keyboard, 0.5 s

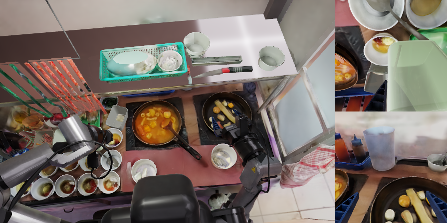R 229 941 408, -35 31 88, 93 5 36, 101. L -293 929 315, -3 95 32, -100 -2 -2, 8. Camera 1089, -2 91 41, 100 2 0

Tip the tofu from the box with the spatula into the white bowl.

L> a51 r14 w24 i8 q3 j7 x6
